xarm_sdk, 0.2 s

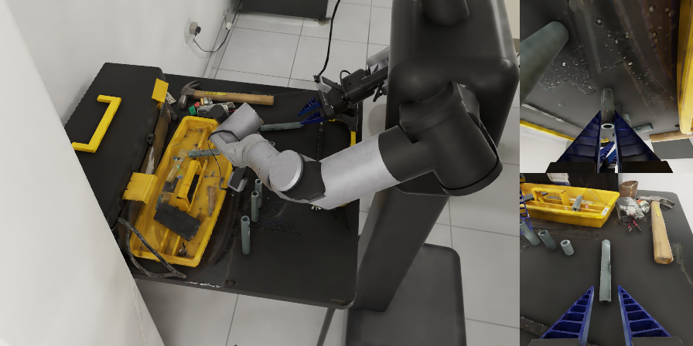R 257 -305 40, 81 29 -50, 34 -94 0, 38. L 333 -79 45, -17 -36 -92, 91 -43 0, 19. Camera 190 763 1080, 11 -62 -78, -98 -19 1
right.set_servo_cartesian([256.6, -305.4, 40.3, -179.6, -59.9, 19.2])
right.set_gripper_position(310)
left.set_servo_cartesian([332.6, -79.2, 44.9, -179.8, 23.3, 64.9])
left.set_gripper_position(155)

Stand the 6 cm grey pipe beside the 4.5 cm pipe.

right.set_servo_cartesian([256.5, -305.5, 40.2, -179.6, -59.8, 19.2])
right.set_gripper_position(317)
left.set_gripper_position(61)
